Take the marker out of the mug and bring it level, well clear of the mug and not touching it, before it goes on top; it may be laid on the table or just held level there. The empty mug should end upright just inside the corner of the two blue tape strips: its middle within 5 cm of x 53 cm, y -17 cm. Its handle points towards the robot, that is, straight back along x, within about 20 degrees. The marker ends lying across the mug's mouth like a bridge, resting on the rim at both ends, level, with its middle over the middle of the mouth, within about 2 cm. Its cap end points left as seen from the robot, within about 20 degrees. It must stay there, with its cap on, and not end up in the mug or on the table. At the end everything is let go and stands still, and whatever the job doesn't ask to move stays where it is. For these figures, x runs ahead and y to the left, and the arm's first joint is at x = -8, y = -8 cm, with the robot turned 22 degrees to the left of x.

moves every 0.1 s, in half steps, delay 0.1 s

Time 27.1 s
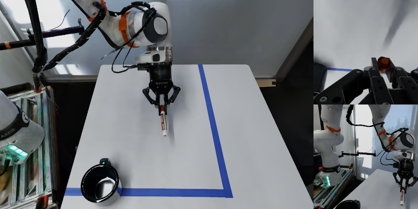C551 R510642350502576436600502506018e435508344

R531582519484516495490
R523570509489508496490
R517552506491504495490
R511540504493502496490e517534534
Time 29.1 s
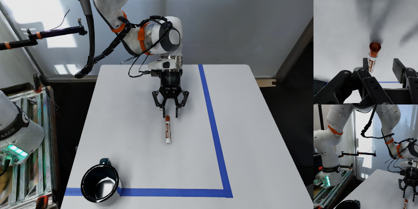C551 R517648354500577436600498498044e443517353

R471472494511496504500
R469494500509496505500
R473502502507496504500
R477502503507496504500
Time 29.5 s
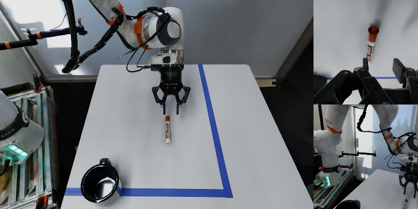C551 R516645353500578438600499498044e439512350

R484496500505498503500
R490492497
R497492498
R498494499
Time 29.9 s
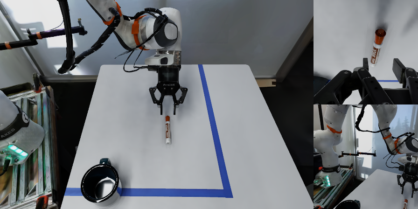C551 R514645353499580440600500499044e438511349

hold
hold
R502504501
R502504501
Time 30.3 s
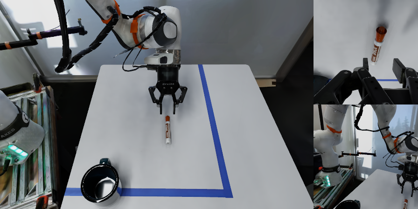C551 R513644353500580440600500499044e437509348

R503504499
R503504499
R503504499
R503504499
R503504499
R487494478506492501500
R470484456512482500500
R468480453512482500500
R457462436510478499500
R452452429511472497500
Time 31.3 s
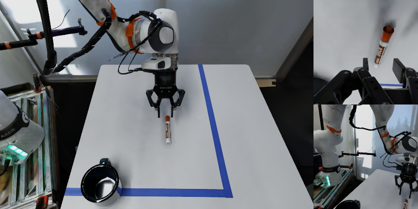C551 R510645348501584445600502505044e433506344

R444448422513466498500
R451456438508474498500
R446456435510472499500
R446456435512470500500
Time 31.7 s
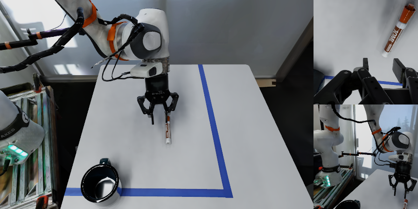C551 R504640340506588452599502517044e423498339

R439458426513466501500
R453464439508474498500
R449462437508472498500
R444464438509470501500
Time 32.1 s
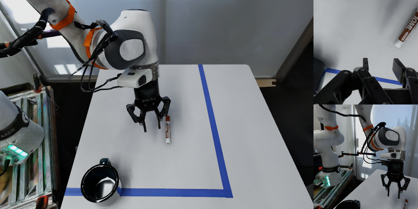C551 R498636331511591460596501529044e412493334

R439464431512466503500
R433462422514466504500
R428462422516466505500
R428464426516466505500
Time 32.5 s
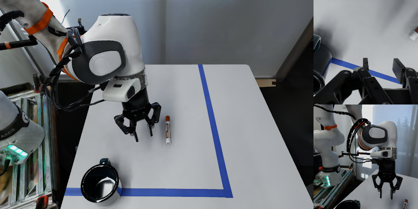C551 R491633319514594469590501544044e401490331

R426466429516466508500
R426470432516466508500
R429472436516466508500
R431476440515466509500
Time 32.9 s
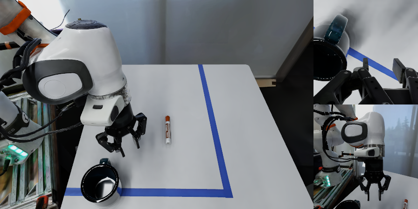C551 R481629307513597479582501557044e389488328

R432480443515464509500
R433482448514466511500
R432486447515466514500
R431486449514466515500
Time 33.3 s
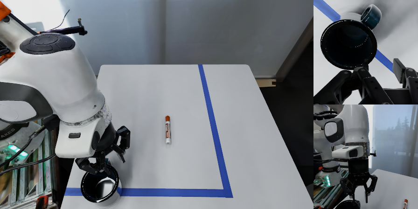C551 R473627295511599488572500570044e379489324

R437488453514468515500
R454490472512474512500
R462490477510478511500
R470492480507480511500
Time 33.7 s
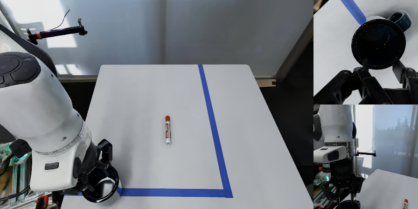C551 R465626287508600494562500578044e372490321

R473492479507482511500
R477492479507484511500
R481492481505486510500
R485492486505488510500
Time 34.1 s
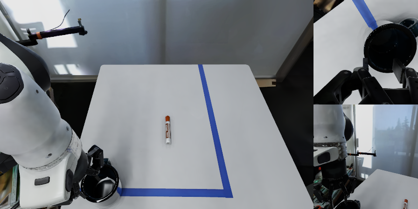C551 R461626283505600497556500583044e370490320

R487492487504490509500
R487492490505492508500
R488492488505492508500
R487492490505492508500
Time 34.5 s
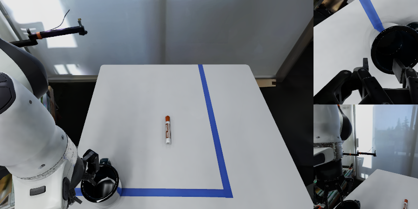C551 R459626281503600498553500585044e370490320

R491492495503494507500
R496492500503496507500
R496492502503496507500
R498492503501496505500
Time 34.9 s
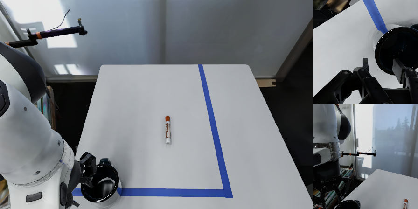C551 R458626280502600499552500586044e370491319

R499494502
R499494502
R499494502
R500496500
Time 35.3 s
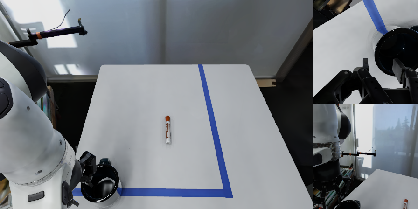C551 R458625280500600500551500586044e370491319

hold
hold
hold
hold
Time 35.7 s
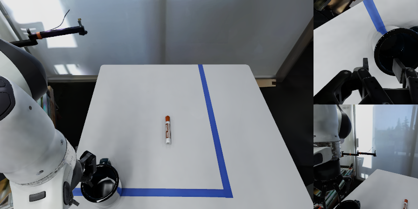C551 R458625280500600500550500586044e370491318

R500528500
R500554500
R502578501
R503596499
R501590498
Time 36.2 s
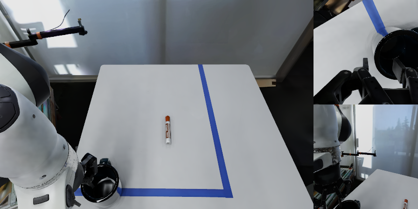C551 R458631281500600501550499587044e376490317

R501578494
R501560491
R501546491
R501534491
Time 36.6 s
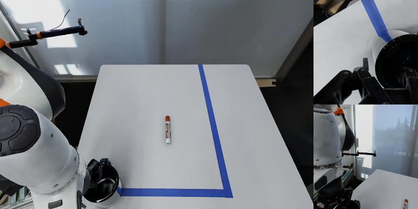C551 R458639281499600501550499587044e387490317

R502526492
R502520492
R501516494
R501514494
